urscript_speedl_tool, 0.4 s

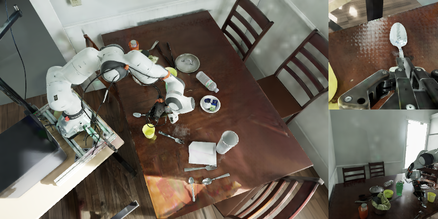R -100 1265 624, -80 60 7, 8 -1 100, 9. Camera 1296, 1 89 46, 100 -1 0

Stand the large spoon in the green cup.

speedl(in_tool([0.063, 0.071, -0.150, -0.01, -0.60, 0.04]), a=5)
rq_move(255)
